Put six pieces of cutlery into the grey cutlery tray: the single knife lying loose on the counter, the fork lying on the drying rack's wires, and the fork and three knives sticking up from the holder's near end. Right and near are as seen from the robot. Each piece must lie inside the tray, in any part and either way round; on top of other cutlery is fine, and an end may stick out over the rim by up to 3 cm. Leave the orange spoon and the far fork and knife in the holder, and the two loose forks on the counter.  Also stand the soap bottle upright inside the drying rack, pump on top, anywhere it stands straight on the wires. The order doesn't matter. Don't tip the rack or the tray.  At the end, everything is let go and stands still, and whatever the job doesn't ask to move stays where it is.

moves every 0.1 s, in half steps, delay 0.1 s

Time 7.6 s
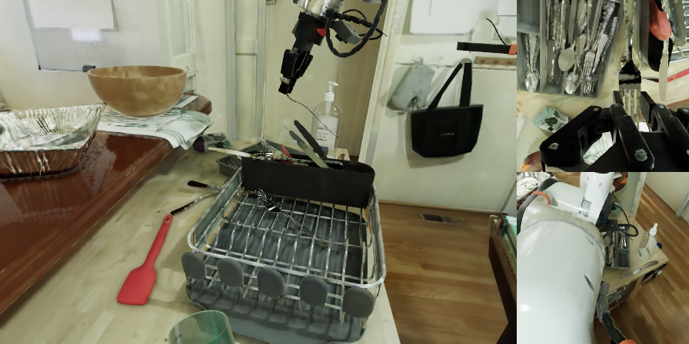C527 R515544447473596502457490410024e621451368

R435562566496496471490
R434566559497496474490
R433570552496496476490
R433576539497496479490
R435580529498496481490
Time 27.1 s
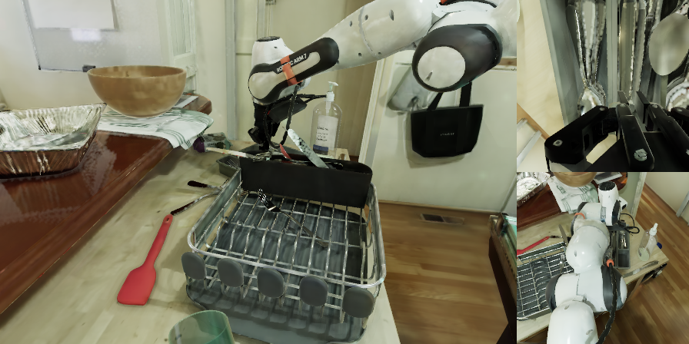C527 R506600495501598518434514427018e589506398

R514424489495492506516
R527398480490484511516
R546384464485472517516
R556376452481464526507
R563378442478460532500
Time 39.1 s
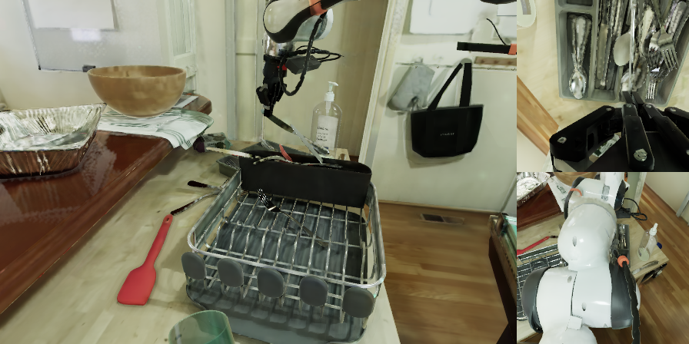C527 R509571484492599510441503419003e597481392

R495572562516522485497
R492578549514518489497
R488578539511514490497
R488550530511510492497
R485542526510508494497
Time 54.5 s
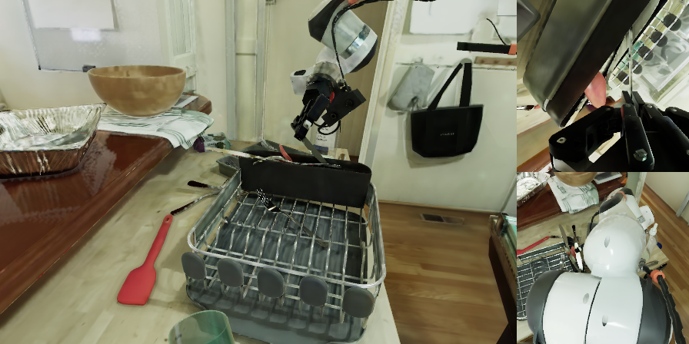C527 R525562421464549421540431439003e611467392

R496504498
R498504499
R497504501
hold
hold
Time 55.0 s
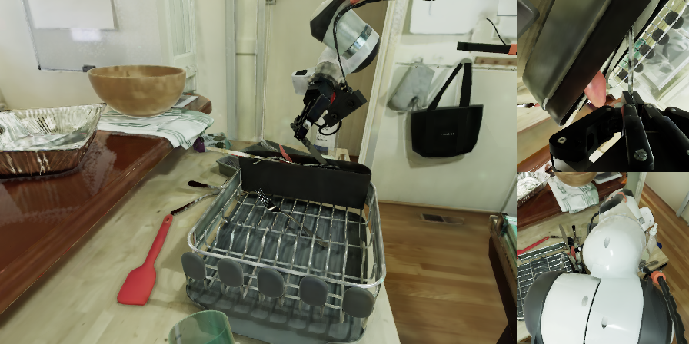C527 R525562420462548421540432439003e611466391

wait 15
R498494504505504498497
R498484504509508495497
R490476506520520492497
R487468509528532487497
R486460506535540483497
R489452499536544484497
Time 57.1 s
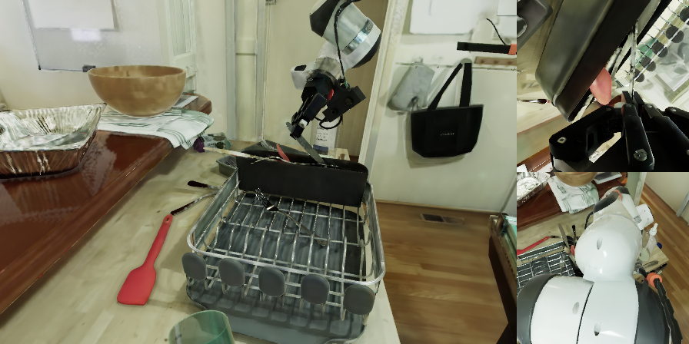C527 R521562424457559432531438428003e613462386

R494446495536544484497
R498444490536542484497
R498438490527534486497
R498438490519526487497
R494434495509516491497
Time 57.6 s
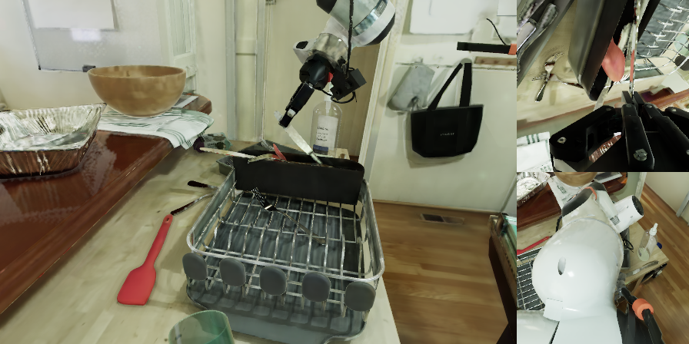C527 R514555426449575458508456411003e619453374

R490434502502508492497
R480428510499504493497
R467420518496502494497
R456414517496502494497
R452414517493500492497
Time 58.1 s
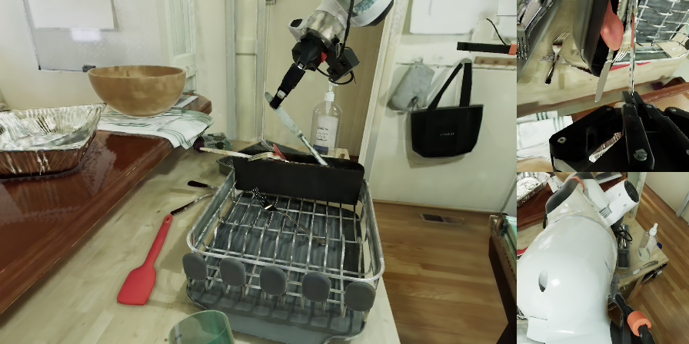C527 R507544429447576464504460409003e621451372

R459406516494500490497
R469396518494498488497
R488426543498508481497
R506458567501516474497
R518488578502520472497
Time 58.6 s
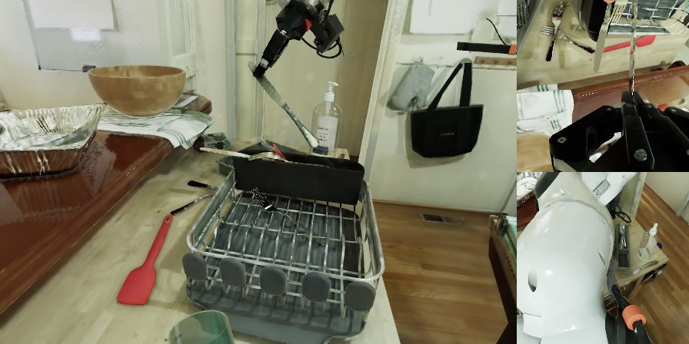C527 R499529435448579467500461408003e617453374

R524512585502522468497
R526524588502524468497
R526528588503526466497
R527528591505528467497
R527526595505530467497
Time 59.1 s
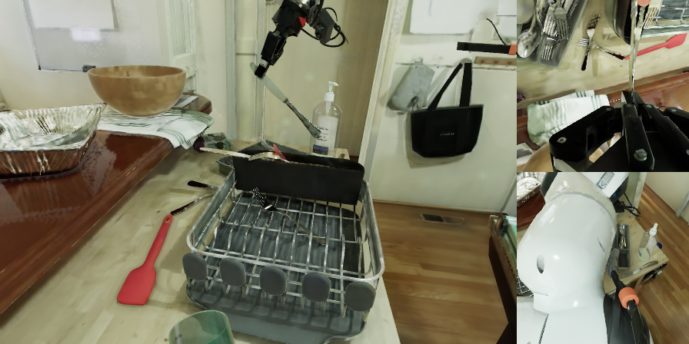C527 R501535451456587479481468407003e612458378

R526524594507530468497
R526530594507530468497
R527536593507530468497
R527540591507530468497
R530550585506528469497
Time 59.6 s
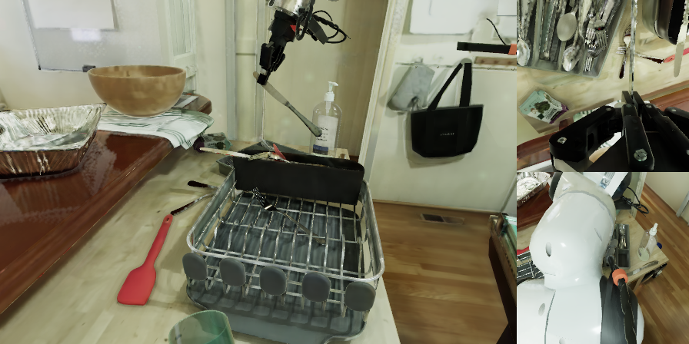C527 R502543467467594491462478410003e605466383

R533556580506526469497
R533560574505526471497
R534566567504526473497
R534568563503524475497
R535570561504524478497
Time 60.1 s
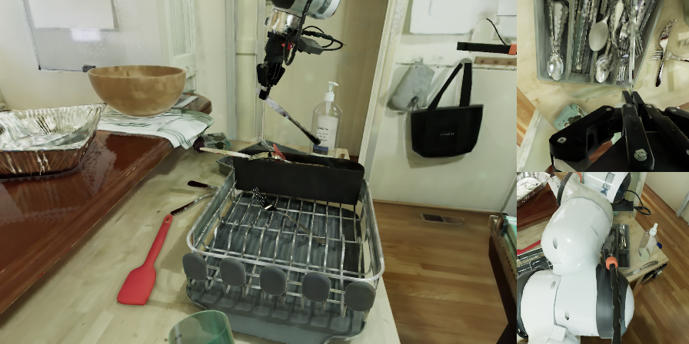C527 R504557478478598499449488415003e598476387

R534572563504522478497
R533572565505522480497
R532572567507522481497
R531576559505520485497
R529578551506518487497
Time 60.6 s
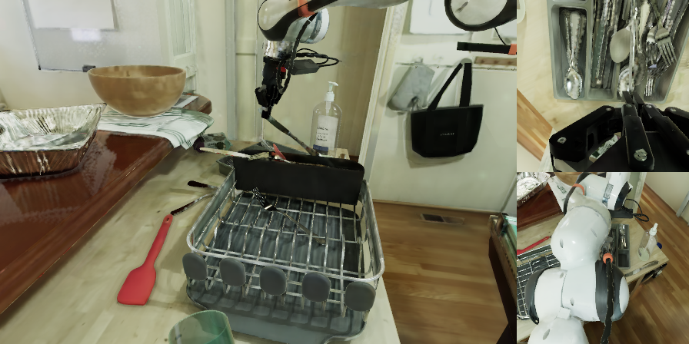C527 R507574486488599503441495419003e593487392

R525578545505516489497
R521580539504514491497
R518574533501512494497
R517556530500510496497
R513546528499510497497
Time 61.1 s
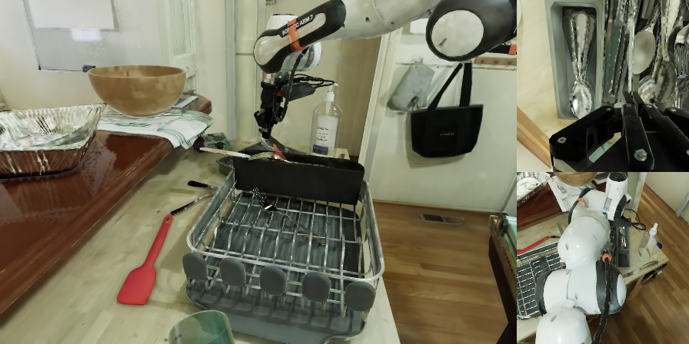C527 R508591489492599506439500421003e590497394

R508538526498510499497
R506532525498510499497
R505528522498510499497
R507524523498510499497
R507518521497512501497
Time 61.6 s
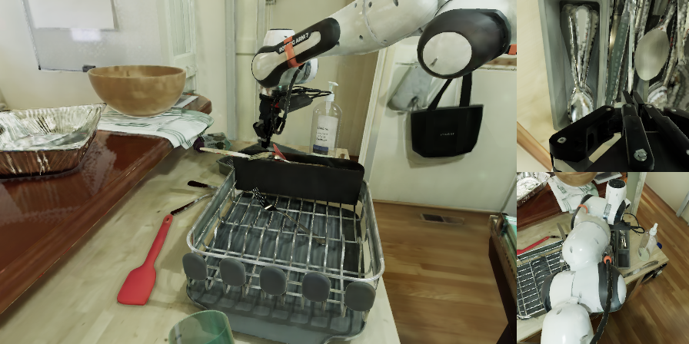C527 R507598490493600506440501420003e589503396

R509516522497512501497
R510514520497512501497
R510514520497510501497
R508512520497510501497
R511506519497510501497
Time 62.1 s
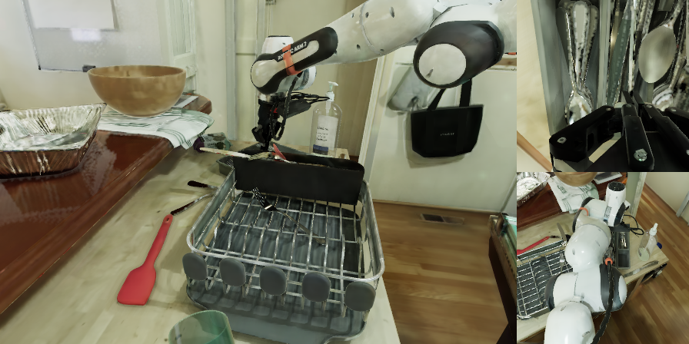C527 R507602491493600506439501420003e589507398

R511500519497510501497
R512494517497512501497
R514492518497512501497
R514490518497512501497
R512490517497510501497
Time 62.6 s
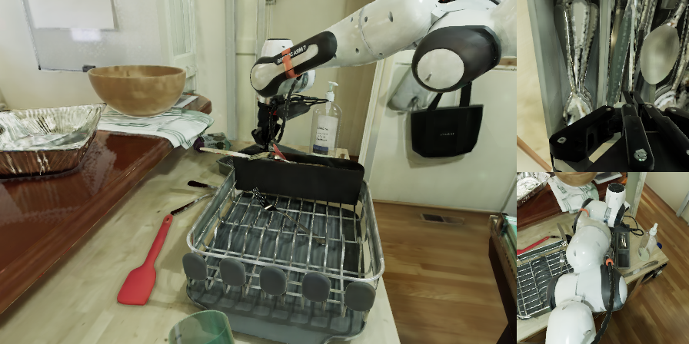C527 R506603491492600506439500421003e589508398

R513492515498508499497
R511494510
R508496502
R504496495
R503498493
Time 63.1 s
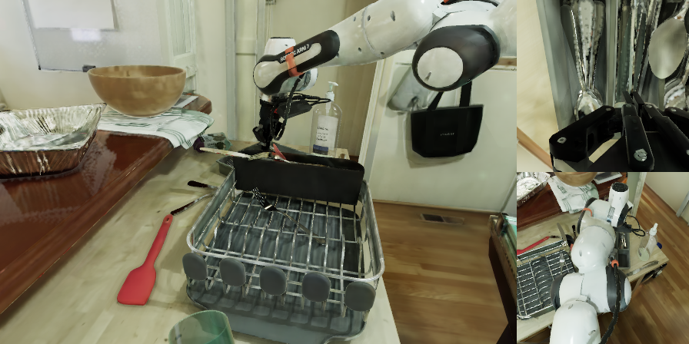C527 R508602494492599506435500424003e590509400

R503498493
R504500495
R504500497
hold
hold
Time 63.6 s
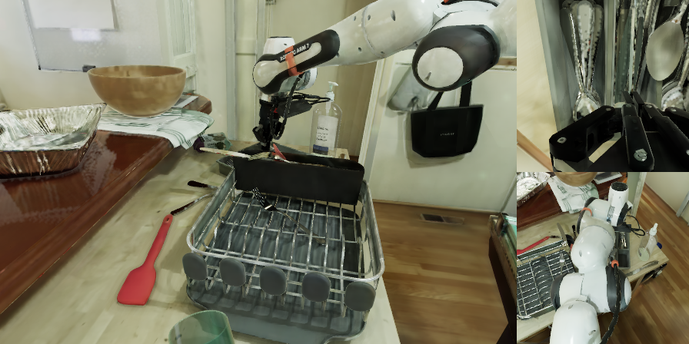C527 R508602493493600505436499423003e590509400

hold
R502498501500500500515
R502496501500500500515
R502476501500500500514
R502456501
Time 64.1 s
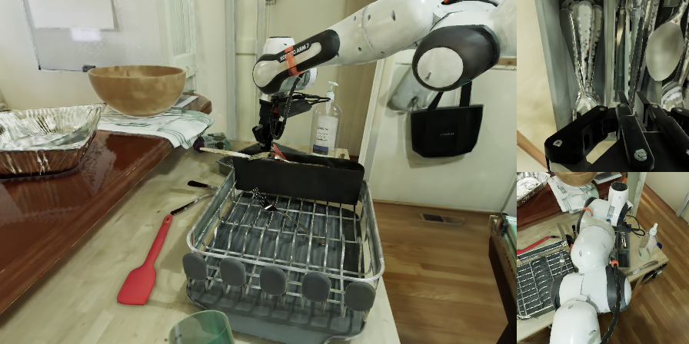C527 R508601493493600505436499423018e590508400

R510420498503500499516
R517388493503502499516
R528362487502502496513
R542350478502504496500
R551350467501504494500
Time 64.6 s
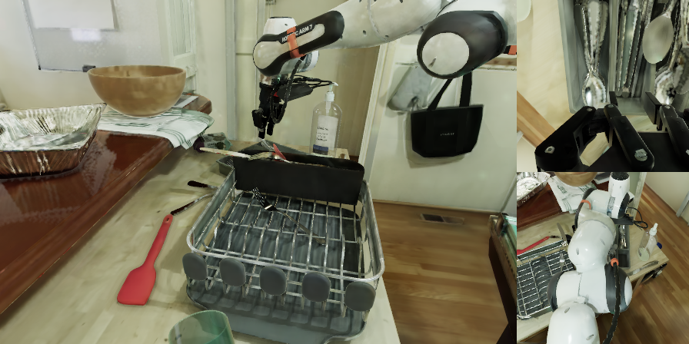C527 R508583495493599509436503423034e592499398

R556354458501504494500
R553370430501504494500
R550382406500504496500
R542418385500504496500
R539446372
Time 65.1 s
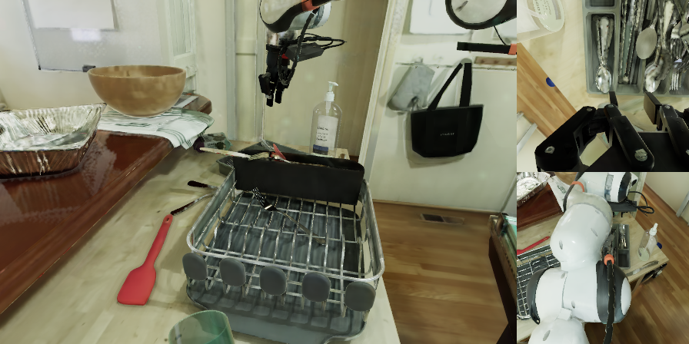C527 R513558489497599513436508424034e595481389

R535470372
R530488377500504500500
R526498382
R523502382
R521504382
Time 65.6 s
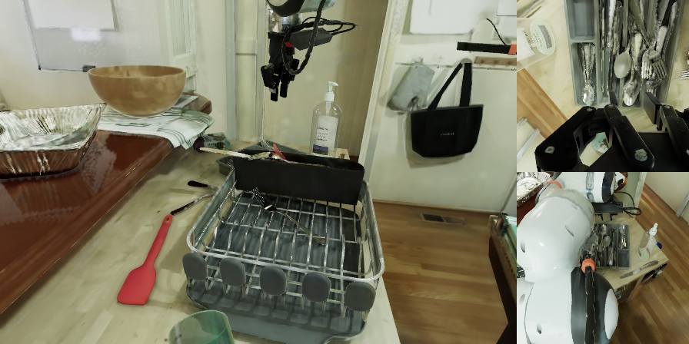C527 R515553469501599513435511425034e600467376

R521502382503500504500
R521502383
R521500383
R519500383502500505500
R520500385
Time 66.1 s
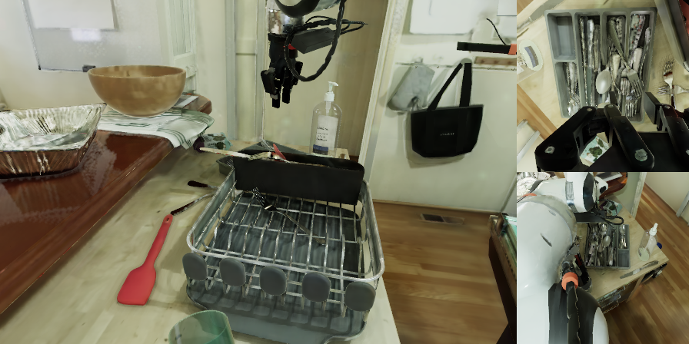C527 R516552450503599515435513425034e606458367

R517502386
R517502386502502505500
R517502386
R515502385
R514502383499500506500
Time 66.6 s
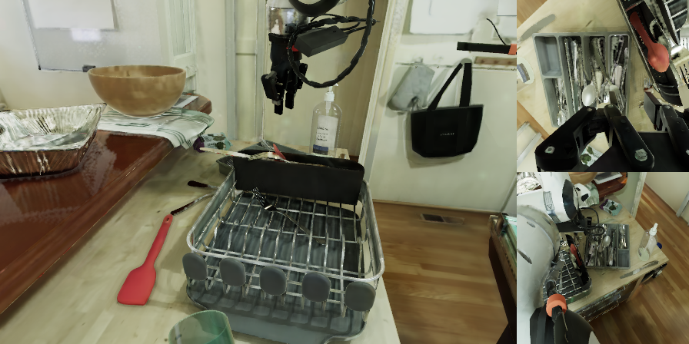C527 R517551430505598517434516427034e614452360

R514504383499498506500
R512504382500498504500
R512504382
R512504382
R515518385500500504500
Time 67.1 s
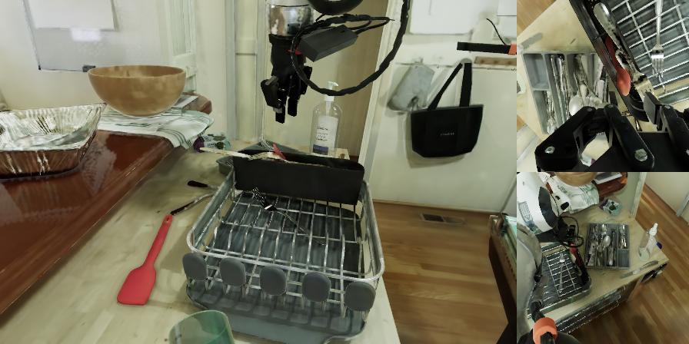C527 R516550414505598519434517427034e619449356

R516532388
R518542393
R513564413
R511582432499498506500
R509590449
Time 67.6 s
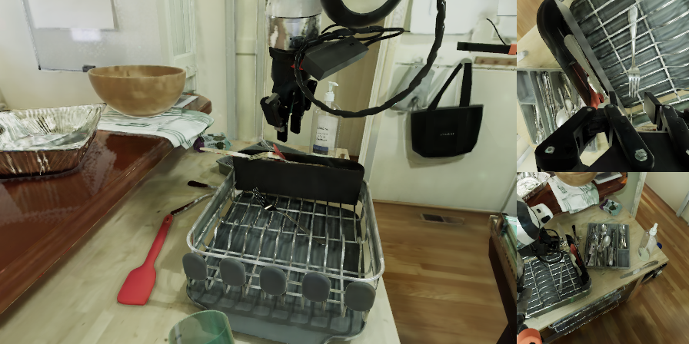C527 R517557398506598519433518428034e621448354

R508574464
R504570473
R501564479
R501560480
R500556482
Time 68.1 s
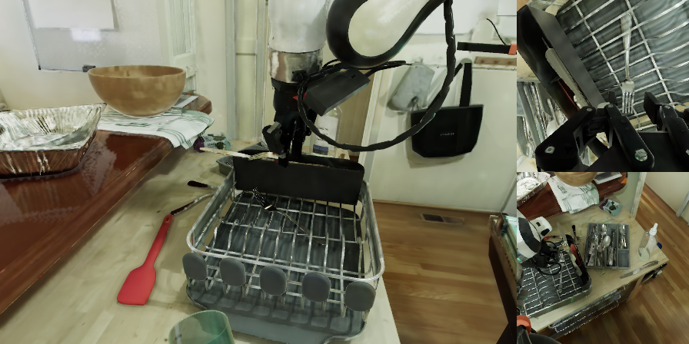C527 R518568395505598520433518428034e618449353

R500550482
R500544482
R500540482
R501538480496498505500
R501536480496500505500
